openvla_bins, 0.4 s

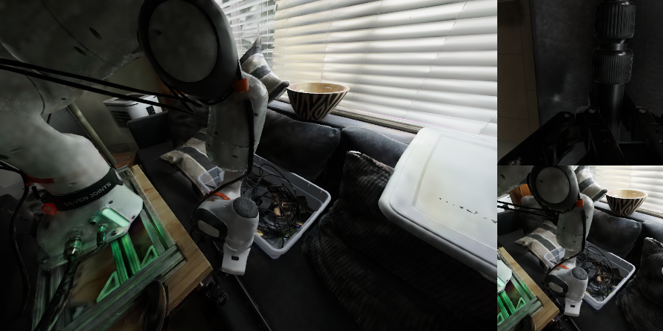R -67 395 586, -17 84 51, 76 -22 61, 25. Camera 369, -6 -79 -61

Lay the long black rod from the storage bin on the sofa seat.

128 128 128 128 128 128 1
